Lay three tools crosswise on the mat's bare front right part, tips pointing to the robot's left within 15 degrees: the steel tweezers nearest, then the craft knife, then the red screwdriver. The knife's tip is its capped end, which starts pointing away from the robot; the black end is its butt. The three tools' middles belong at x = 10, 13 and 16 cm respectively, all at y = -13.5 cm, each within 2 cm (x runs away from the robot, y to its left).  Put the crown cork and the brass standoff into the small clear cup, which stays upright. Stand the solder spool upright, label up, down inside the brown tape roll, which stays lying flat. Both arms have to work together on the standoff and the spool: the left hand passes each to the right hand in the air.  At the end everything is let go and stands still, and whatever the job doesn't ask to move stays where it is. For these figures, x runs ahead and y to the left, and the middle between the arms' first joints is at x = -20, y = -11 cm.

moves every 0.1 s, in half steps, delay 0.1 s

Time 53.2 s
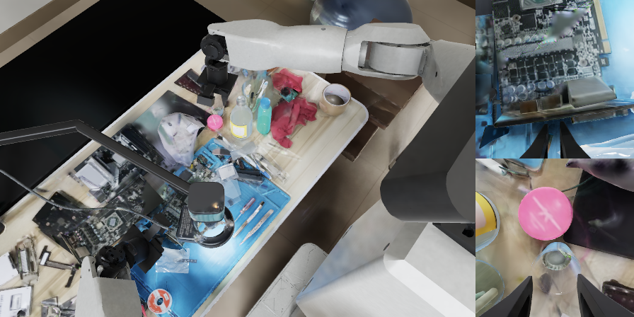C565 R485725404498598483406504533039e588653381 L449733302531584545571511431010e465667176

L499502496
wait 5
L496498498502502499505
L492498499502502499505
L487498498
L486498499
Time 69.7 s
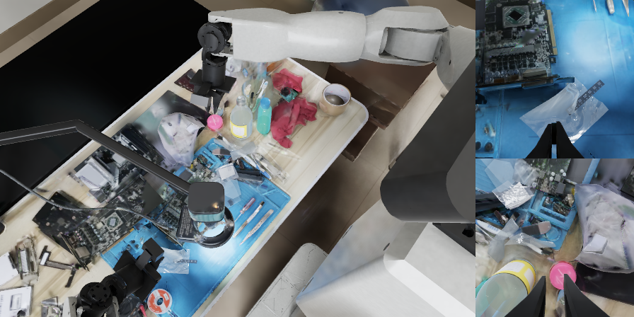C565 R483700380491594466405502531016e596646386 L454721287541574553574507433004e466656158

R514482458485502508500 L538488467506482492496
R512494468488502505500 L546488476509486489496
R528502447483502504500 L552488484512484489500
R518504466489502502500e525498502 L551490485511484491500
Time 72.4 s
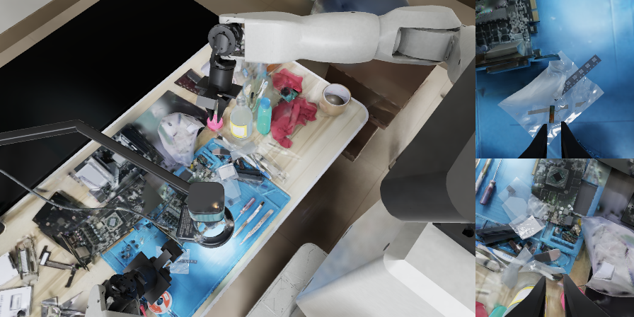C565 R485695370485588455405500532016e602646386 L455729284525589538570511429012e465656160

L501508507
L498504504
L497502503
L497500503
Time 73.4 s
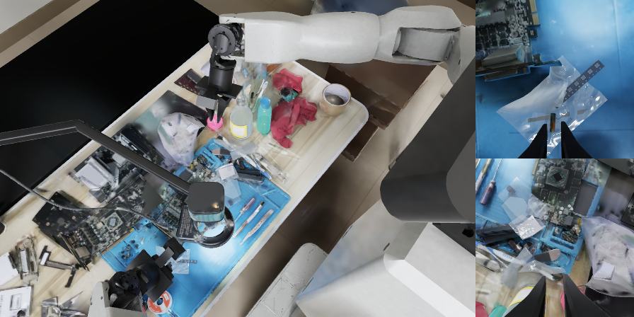C565 R485695370485588455405500532016e602646386 L455730285524589538570511430012e465658161

hold
L500504503
L501508504
L502506506
L502504506
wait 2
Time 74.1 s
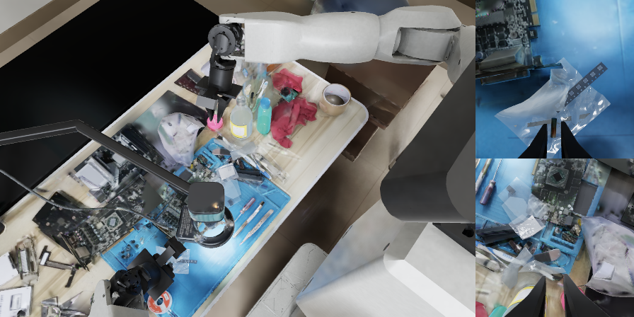C565 R485695370485588455405500532016e602646386 L456732286524589538570511430012e466659162

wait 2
L499504498
L499508498
L499510498
L500508500
L501506502
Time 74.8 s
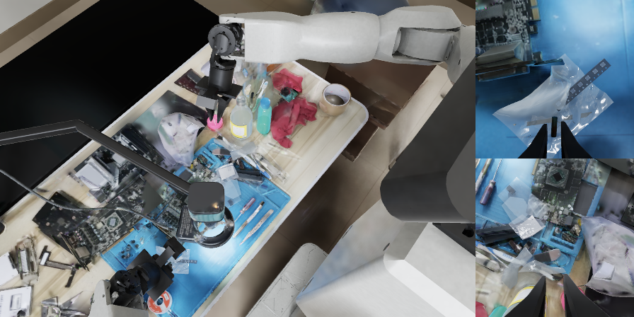C565 R485695370485588455405500532016e602646386 L455733286524590537571510430012e466659162

L501504502
L503502500
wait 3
L504500502
L504498505
L504500505
L505502503
L504502502
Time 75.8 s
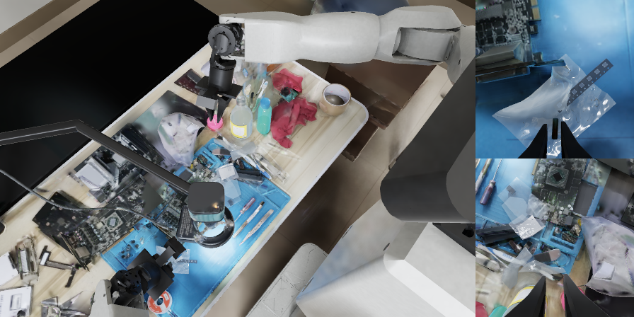C565 R485695370485588455405500532016e602646386 L455734286524590538570511430012e466660163

L503502500
L503502500
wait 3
L504498502
L505494503
L504496502
L504498502
L498502501
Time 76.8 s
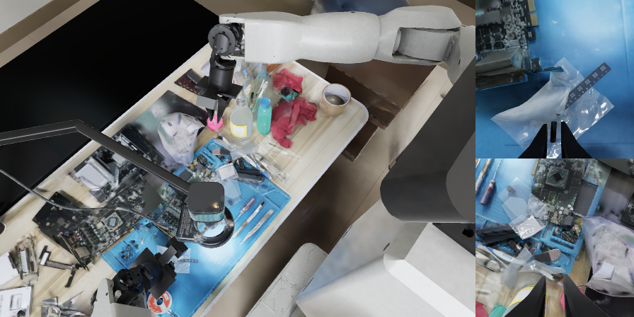C565 R485695370485588455405500532016e602646386 L457734287524589538570510430012e466660163

L497504500
hold
hold
hold
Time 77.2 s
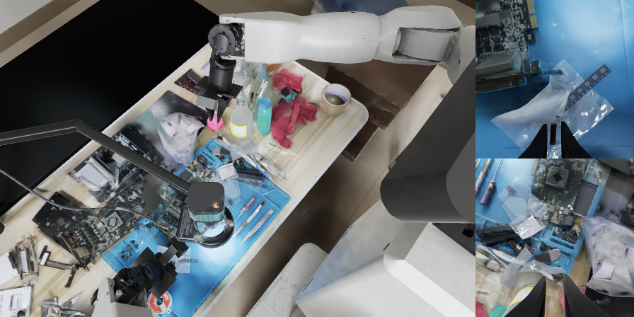C565 R485695370485588455405500532016e602646386 L457734287525589538570510429012e466660163

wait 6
L500496500
L501494502
L492492497
L481490490
L489492494
L495496494
L504500502
L511502506
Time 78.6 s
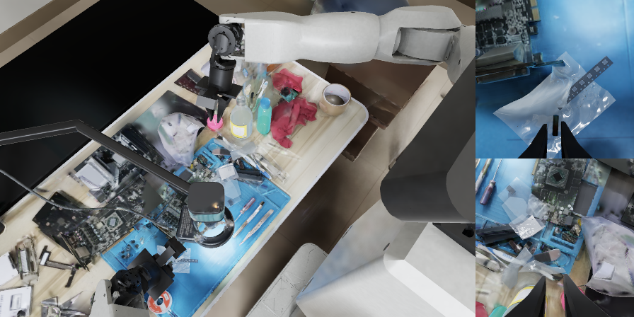C565 R485695370485588455405500532016e602646386 L455733286524590537570511429012e466659163

L511502506
L508504503
L507504502
L504500502
L503498503
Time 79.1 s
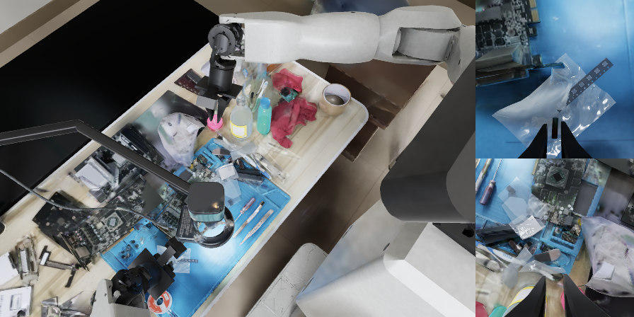C565 R485695370485588455405500532016e602646386 L456734286524590537570511430012e466660163

L503498503
L504500502
L504500502
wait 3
L501498502
L504496502
L504498502
hold
L500500500
L500502500
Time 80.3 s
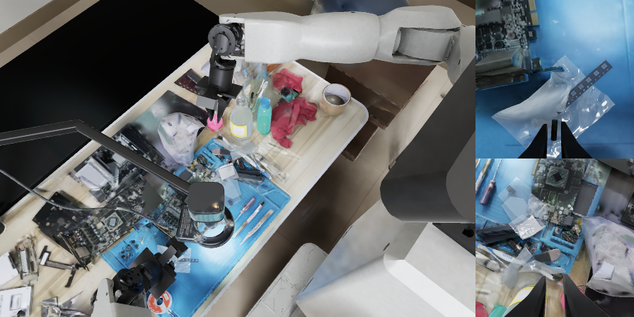C565 R485695370485588455405500532016e602646386 L456734287524589538570511430012e466660163

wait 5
L500502500
L500502500500500500495
L500502500500500500495
L500502500500500500495
L499502498
hold
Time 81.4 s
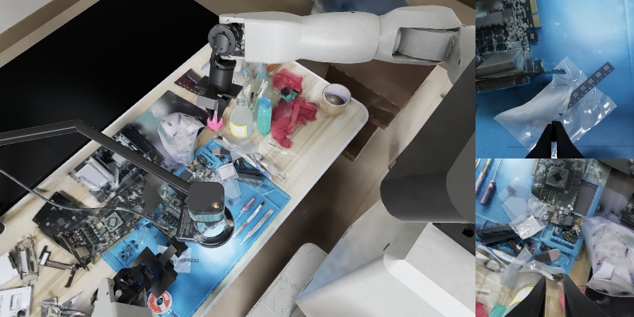C565 R485695370485588455405500532016e602646386 L456734287524589538570511430005e466660163

hold
L499500498500500500507
hold
hold
hold
L500496500
L500494500
L501492502
L501492502
L501492502
L501494502
L500494503
L500496503
L501496502
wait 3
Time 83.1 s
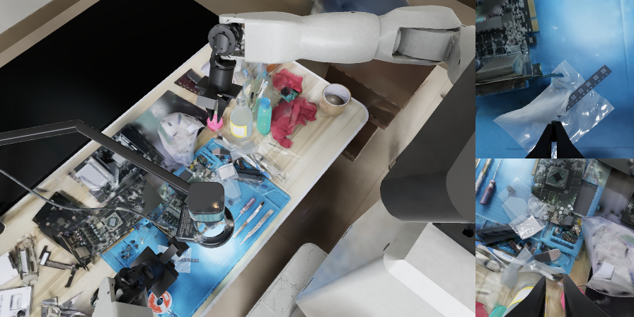C565 R485695370485588455405500532016e602646386 L457733287524589538570511430004e466660163

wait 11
L491488484
L482476470
L490470455509492498500
L503470449516486494500
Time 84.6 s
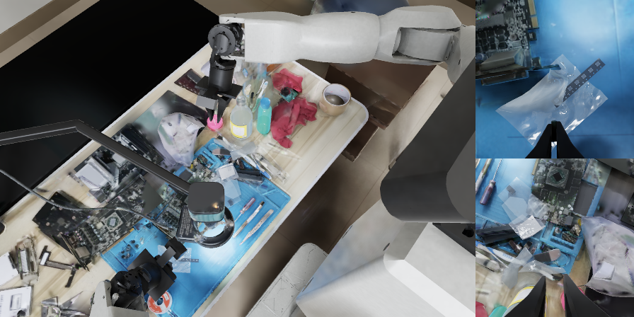C565 R485695370485588455405500532016e602646386 L455730285524589540571512431004e466657160

L534482454521484490500
L552490460519486486500
R514504480490502504500 L568490481524486485500
R514504480490502504500e523498502 L563492493522490486500
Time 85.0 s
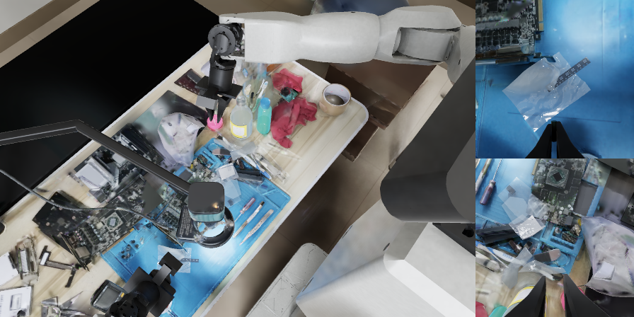C565 R485695369484588454405499533016e602646386 L459724279523581554579518441004e469649148

R531514468486502505500e537502497 L567490500524490485500
R522510483491500502500 L552490502519490489500
R532506464481502509500 L570486513525488486500
R529510464482502507500 L568488515525490486500
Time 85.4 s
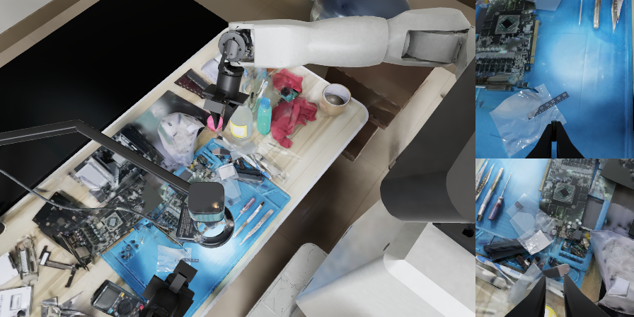C565 R489696364480582447406499534016e608647385 L469721280524569569584520450004e476648142

R546518444474504507500 L593484522533486480500
R540522457481502503500 L574486518527488482500
R546520446475502508500 L595482526533488477500
R537514454478502508500 L561488518522492486500
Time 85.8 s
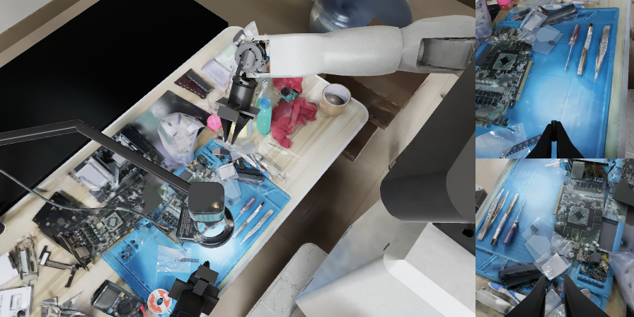C565 R495699355475572436407499536016e617649382 L483717285524551583590520462004e485652138

R546512444471504509500 L577482531531488481500e582548500
R546518452477504507500 L554488522522492486500e562536501
R554522443471502509500e559520467 L568484536528492481500e576550511
R540516457477500507500e541518474 L548492525518496487500
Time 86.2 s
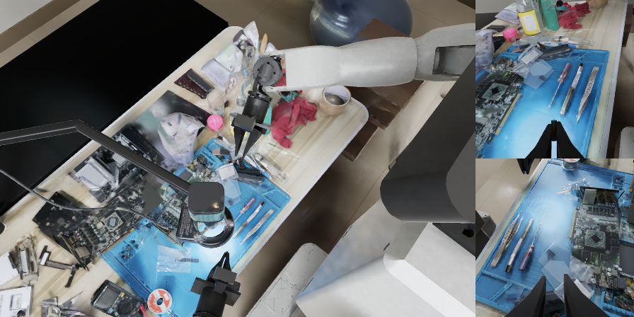C565 R502701345468558425408499538016e626652379 L495713290524533592594517470004e496658138

R546518444468502512500 L559490534524494485500
R540518455475500508500 L537494521516496491500
R553524448470498508500 L540496534518500487500
R558522442462496514500 L552492547521504482500
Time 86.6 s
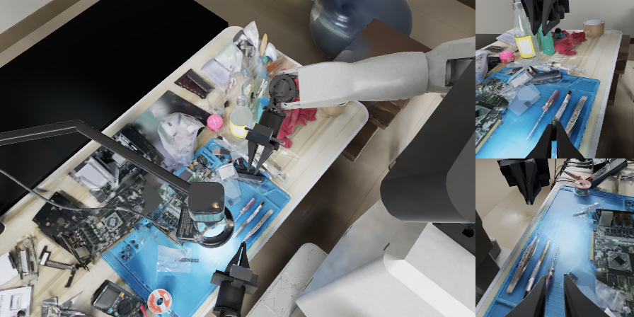C565 R510703335465541416408499539016e634655373 L504712295524518595596512474004e505666142

R556520446461496516500 L559494568526510478500
R559534446465496509500 L554486583529514475500
R539524453474498507500 L536486575524514482500
R521514458482498507500 L520492559518508487500
